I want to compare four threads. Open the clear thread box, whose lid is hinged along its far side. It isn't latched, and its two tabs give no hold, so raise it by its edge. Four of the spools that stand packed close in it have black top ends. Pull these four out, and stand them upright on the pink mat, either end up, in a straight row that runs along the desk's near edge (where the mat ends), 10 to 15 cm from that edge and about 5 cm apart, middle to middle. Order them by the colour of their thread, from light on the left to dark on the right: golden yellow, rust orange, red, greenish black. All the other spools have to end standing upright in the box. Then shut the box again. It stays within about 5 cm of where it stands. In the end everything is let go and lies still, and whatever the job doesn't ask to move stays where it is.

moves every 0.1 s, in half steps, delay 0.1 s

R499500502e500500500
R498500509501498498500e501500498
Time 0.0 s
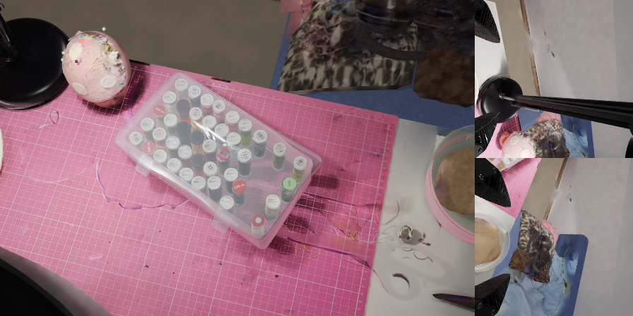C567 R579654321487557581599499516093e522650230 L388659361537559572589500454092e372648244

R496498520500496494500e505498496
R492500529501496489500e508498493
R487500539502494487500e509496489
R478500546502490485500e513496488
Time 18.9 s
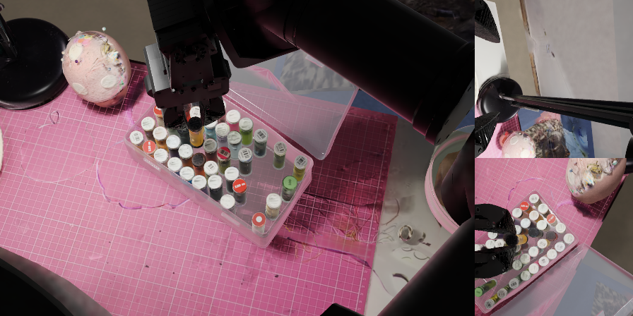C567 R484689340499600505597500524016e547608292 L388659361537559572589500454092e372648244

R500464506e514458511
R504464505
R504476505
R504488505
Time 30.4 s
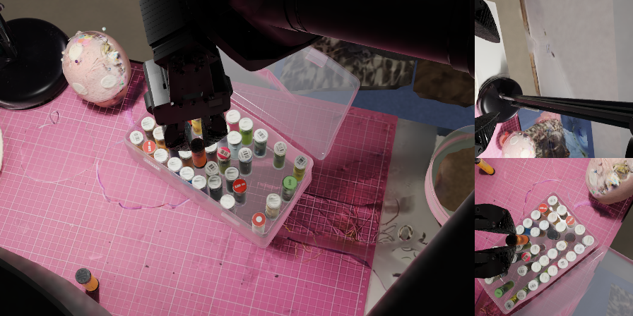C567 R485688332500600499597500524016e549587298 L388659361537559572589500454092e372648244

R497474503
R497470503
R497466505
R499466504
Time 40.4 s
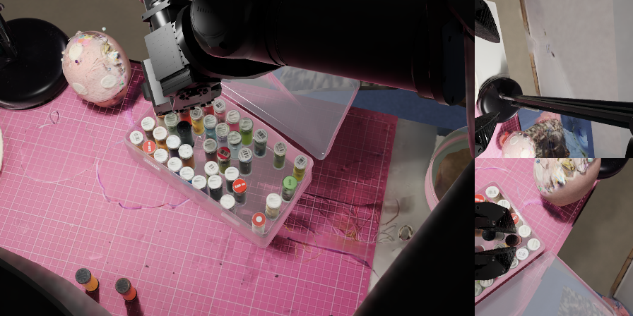C567 R479702353492596527596500529018e545595299 L388659361537559572589500454092e372648244

R502500499500500500491
R502500499500500500491
R502500499500500500494
R500500500500500500504
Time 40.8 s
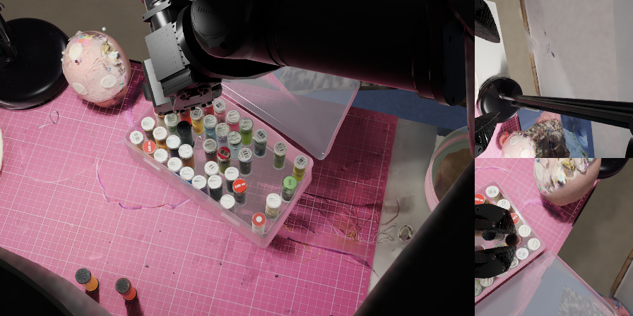C567 R479702353492596527596500529016e545595299 L388659361537559572589500454092e372648244

R500494500
R500488500
R500478500
R499470502
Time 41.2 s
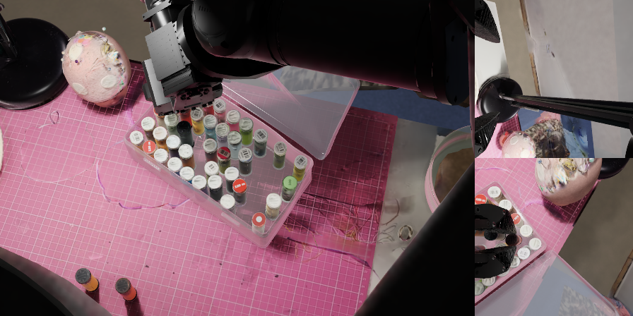C567 R479701352492596526596500529016e546594299 L388659361537559572589500454092e372648244

R497464505
R497464505
R497464505
R497464505
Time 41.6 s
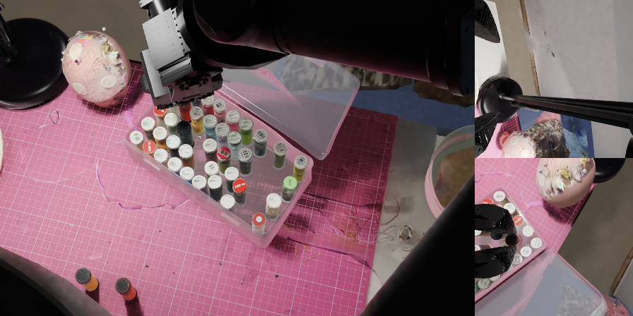C567 R479696352492596526596500529016e547592299 L388659361537559572589500454092e372648244

R497474505
R497474505
R499470502
R498464507
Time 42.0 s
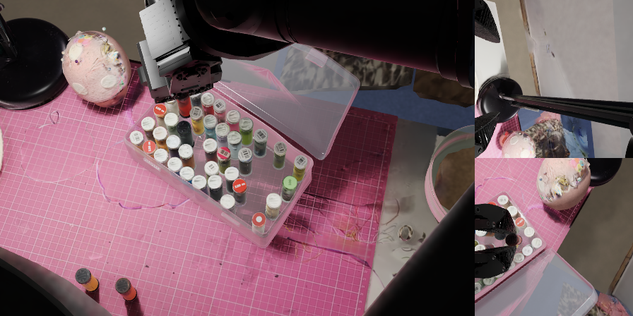C567 R479691352492596526596500529016e548589299 L388659361537559572589500454092e372648244

R497464505
R497464505
R497464505
R497474505
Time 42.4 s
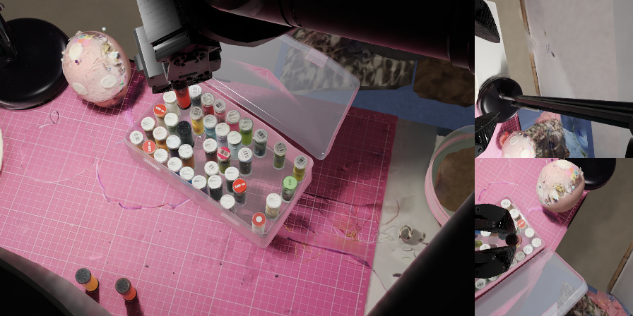C567 R479685352492596526596500529016e549586298 L388659361537559572589500454092e372648244

R497486503
R499494502
R499496502
R499496502
R499496502
R499496502
hold
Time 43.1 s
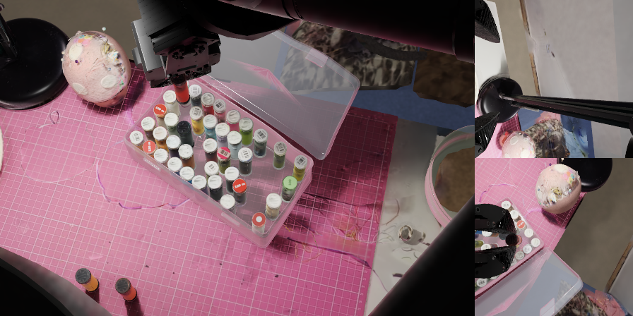C567 R479683352492596526596500529016e550585298 L388659361537559572589500454092e372648244

hold
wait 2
R500502492500498500500e502500499
R500506471501492498500e507498496
R502512443500484494500e514496490
